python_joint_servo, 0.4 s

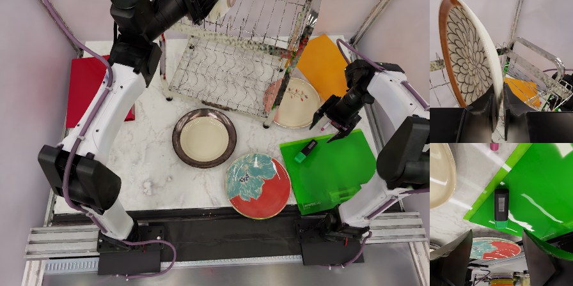R joints -10 110 84 -72 -4 39, 302 -315 86, -10 11 -99, -74 -67 1, 63. L joints -19 107 104 18 35 -18, 492 25 447, 57 -79 21, -82 -54 17, 7. Camera 7 53 815, 35 -2 -94, -4 -100 1
right.servo_j([-0.173, 1.918, 1.470, -1.251, -0.075, 0.676])
right.gripper.move(0.063)
left.servo_j([-0.333, 1.873, 1.819, 0.320, 0.604, -0.319])
left.gripper.move(0.007)

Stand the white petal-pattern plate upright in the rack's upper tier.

right.gripper.move(0.062)
left.servo_j([-0.330, 1.870, 1.818, 0.322, 0.617, -0.327])
left.gripper.move(0.000)
